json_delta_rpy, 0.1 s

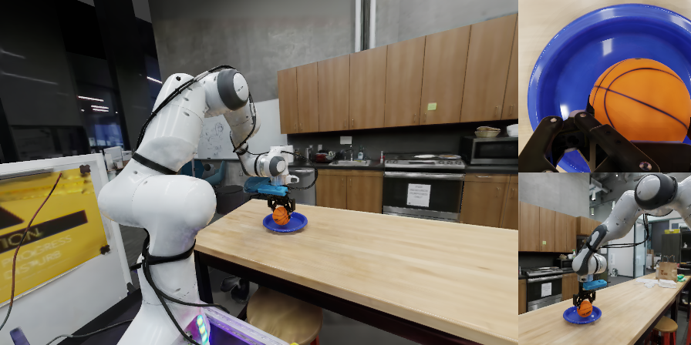R 609 -8 50, -3 0 -100, 15 99 0, 76. Camera -245 -382 477, 85 48 -21, 47 -88 -9

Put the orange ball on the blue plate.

{"arm": {"rotation": {"roll": -0.1, "pitch": 0.2, "yaw": 0.2}, "grip": 0.47}}
